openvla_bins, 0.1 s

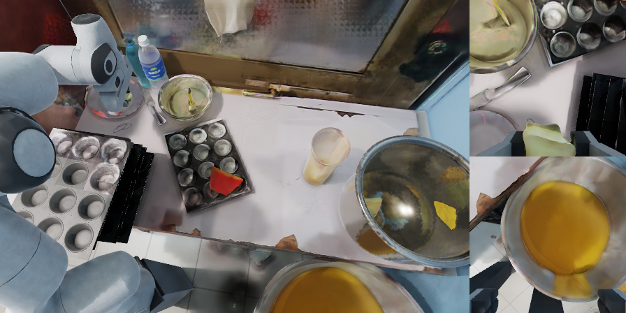R 205 428 518, 1 43 90, 63 70 -34, 78. L -372 -201 914, 1 52 85, 0 85 -52, 33. Camera 966, 0 -42 -91

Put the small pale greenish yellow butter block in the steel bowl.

128 128 128 128 128 128 255 138 131 124 129 128 127 98
